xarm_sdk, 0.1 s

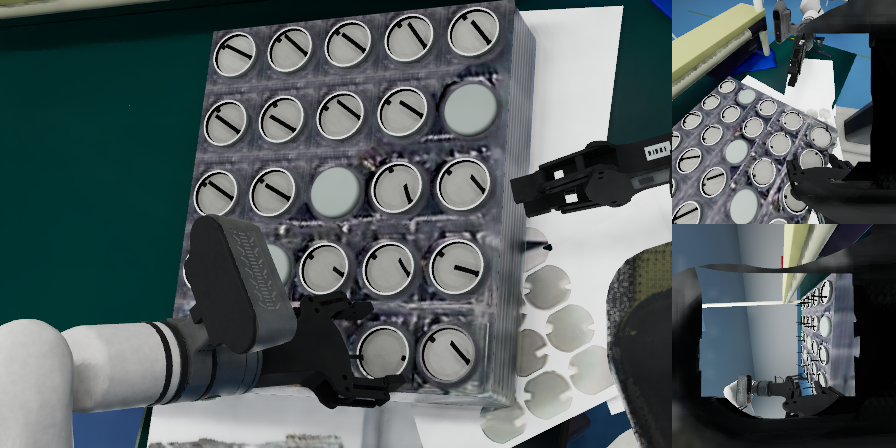R 302 117 136, 8 100 0, 0 0 -100, 30. L 235 286 109, 8 -44 -90, -98 -18 -1, 61. Camera 3 16 902, 38 30 -87, -21 -89 -40
right.set_servo_cartesian([301.9, 116.8, 136.1, -89.7, 0.0, -4.8])
right.set_gripper_position(414)
left.set_servo_cartesian([234.8, 285.9, 109.4, -179.6, -26.4, -79.9])
left.set_gripper_position(843)

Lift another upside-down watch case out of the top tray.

right.set_servo_cartesian([301.7, 116.8, 136.0, -89.8, -0.1, -4.8])
right.set_gripper_position(426)
left.set_servo_cartesian([254.7, 308.3, 140.4, -179.1, -26.4, -78.9])
left.set_gripper_position(848)
